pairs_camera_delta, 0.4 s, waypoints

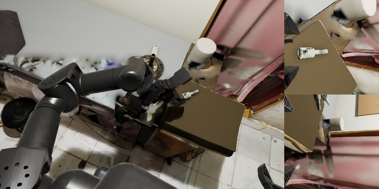R 476 242 613, -3 -77 64, 100 4 9, 94. L 171 -4 768, 58 4 82, 42 84 -34, 63. Camera 826, 9 -40 -91

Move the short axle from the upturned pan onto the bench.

L: position x=+44 y=+9 z=+49 rotation rx=-0.2 ry=-0.9 rz=-1.8 grip=-1
